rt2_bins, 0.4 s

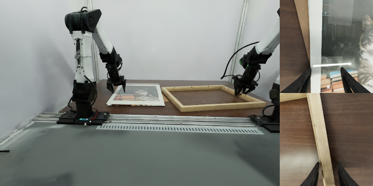R 323 -420 21, 33 1 -94, 3 -100 1, 42. L 327 317 20, 30 -15 -94, 3 -99 16, 70. Camera -560 130 303, 95 6 -31, 6 -100 0

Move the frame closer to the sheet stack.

0 126 132 126 126 129 148 141 128 128 128 128 128 128 68
